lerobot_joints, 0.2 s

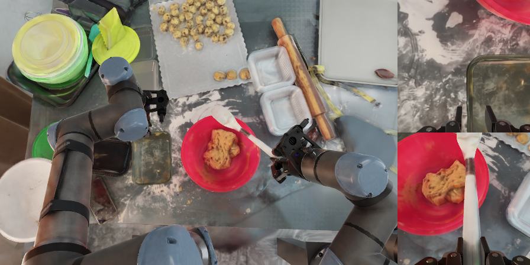R joints -35 -55 -143 -46 88 5, 310 -89 196, 28 33 -90, 75 -66 0, 22. L joints -69 -92 -121 -67 93 105, 418 307 106, -16 -2 -99, -98 -8 17, 30. Camera 145 55 1013, 28 9 -96, 3 -100 -8
{"right_j1.pos": -35.3, "right_j2.pos": -55.1, "right_j3.pos": -143.5, "right_j4.pos": -46.0, "right_j5.pos": 87.6, "right_j6.pos": 5.1, "right_grip.pos": 25, "left_j1.pos": -69.3, "left_j2.pos": -91.9, "left_j3.pos": -120.6, "left_j4.pos": -66.6, "left_j5.pos": 92.7, "left_j6.pos": 105.3, "left_grip.pos": 34}

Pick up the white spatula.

{"right_j1.pos": -46.3, "right_j2.pos": -52.4, "right_j3.pos": -139.8, "right_j4.pos": -48.1, "right_j5.pos": 85.5, "right_j6.pos": 7.6, "right_grip.pos": 0, "left_j1.pos": -69.3, "left_j2.pos": -91.9, "left_j3.pos": -120.6, "left_j4.pos": -66.6, "left_j5.pos": 92.7, "left_j6.pos": 105.3, "left_grip.pos": 34}
